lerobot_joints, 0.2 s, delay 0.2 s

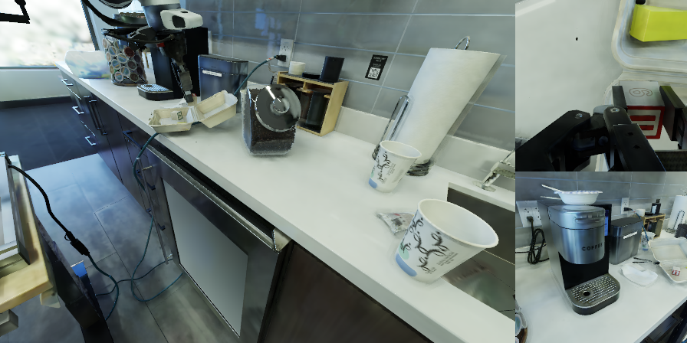R joints -49 -4 36 -137 5 147 2, 530 -119 135, 21 -3 -98, 33 94 5, 29. Camera 202 -706 298, 64 54 -55, 68 -72 9
{"j1.pos": -48.5, "j2.pos": -4.0, "j3.pos": 35.5, "j4.pos": -136.8, "j5.pos": 5.2, "j6.pos": 146.5, "j7.pos": 2.1, "grip.pos": 33}

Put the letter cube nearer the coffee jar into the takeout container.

{"j1.pos": -45.2, "j2.pos": -8.5, "j3.pos": 40.9, "j4.pos": -143.5, "j5.pos": 3.8, "j6.pos": 148.8, "j7.pos": 16.1, "grip.pos": 0}
